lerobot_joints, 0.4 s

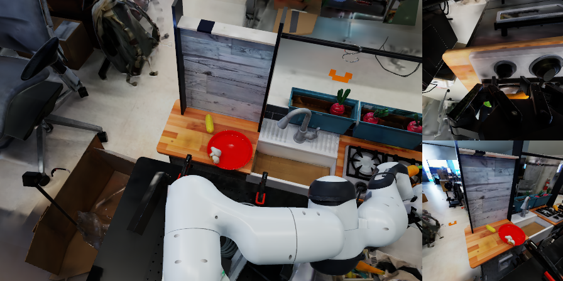R joints -71 93 31 -51 -13 160 -60, 517 -631 45, 50 -13 -86, 13 99 -8, 52. Camera -185 -96 1265, 50 15 -85, 29 -96 0
{"j1.pos": -70.9, "j2.pos": 92.8, "j3.pos": 31.3, "j4.pos": -50.8, "j5.pos": -12.9, "j6.pos": 160.1, "j7.pos": -59.6, "grip.pos": 59}

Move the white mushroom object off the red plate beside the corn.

{"j1.pos": -73.0, "j2.pos": 82.9, "j3.pos": 28.5, "j4.pos": -63.5, "j5.pos": -9.7, "j6.pos": 164.0, "j7.pos": -58.3, "grip.pos": 58}
